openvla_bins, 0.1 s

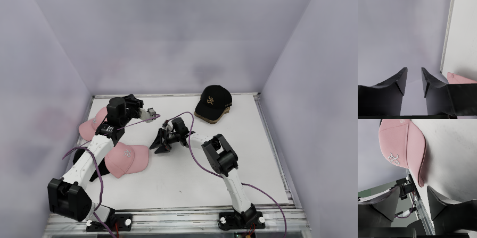R -135 163 1013, -93 28 23, 35 53 77, 57. L -218 -93 879, 29 -56 78, -2 81 59, 28. Camera 985, -1 -56 -83

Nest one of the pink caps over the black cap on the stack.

128 128 128 128 128 127 167 128 128 128 128 128 128 80
